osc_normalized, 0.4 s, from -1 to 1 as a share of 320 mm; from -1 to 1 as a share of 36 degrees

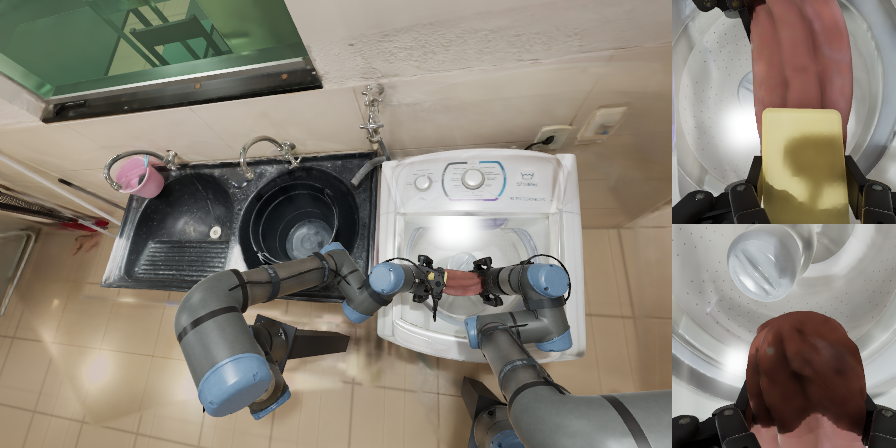R 389 -227 3, 1 43 -90, -88 -43 -21, 63. L 357 -101 41, 23 -30 -93, -97 -10 -21, 54. Camera 192 -156 1120, 23 35 -91, 30 -91 -28

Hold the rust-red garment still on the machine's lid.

[0.000, 0.000, 0.000, 0.000, 0.000, 0.000, 0.46, -0.005, 0.045, -0.001, 0.000, 0.000, 0.000, 0.70]
